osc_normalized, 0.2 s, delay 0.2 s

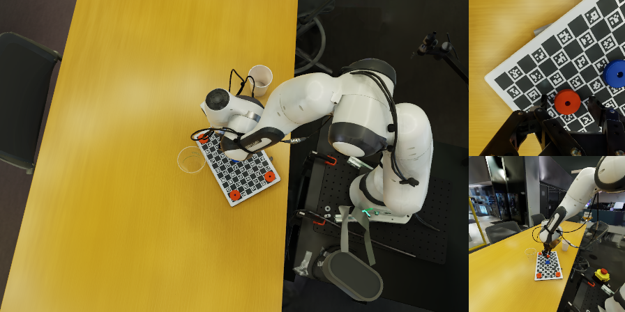R 532 -50 30, -7 -5 -100, -14 99 -4, 56. Camera 370 421 1404, 8 -29 -95, -96 -29 0

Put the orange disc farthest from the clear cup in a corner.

[0.003, 0.000, 0.000, 0.000, 0.000, 0.000, -0.33]
